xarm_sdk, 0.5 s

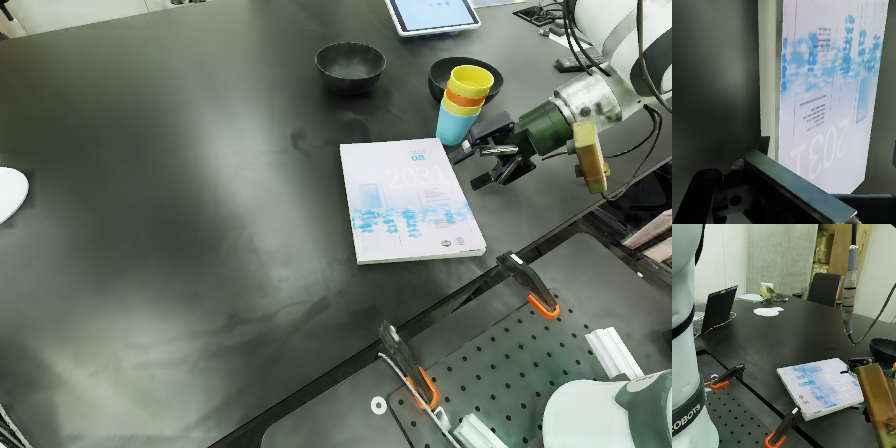R 390 -128 60, 28 68 -67, 25 63 74, 89. Camera 138 267 472, 50 -29 -81, -46 -89 3
arm.set_servo_cartesian([389.6, -128.0, 59.8, 132.3, 0.3, 157.9])
arm.set_gripper_position(850)

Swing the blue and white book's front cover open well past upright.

arm.set_servo_cartesian([392.6, -106.3, 42.2, 133.2, 0.2, 158.0])
